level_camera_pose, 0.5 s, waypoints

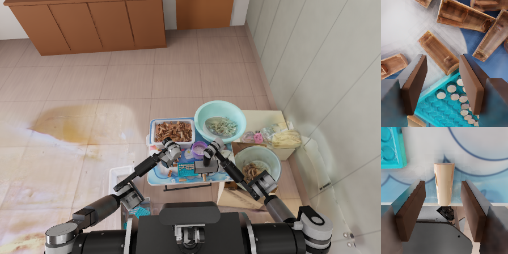R 106 1319 539, 0 100 0, 100 0 7, 30. L -97 1321 617, 7 100 1, 57 -5 82, 28. Camera 1357, 1 82 57, 100 -1 0
R526830385500600500600500507030 L476830404507600501557495582028

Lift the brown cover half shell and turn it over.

R526830385500600500600500507029 L476830404507600501503499600029
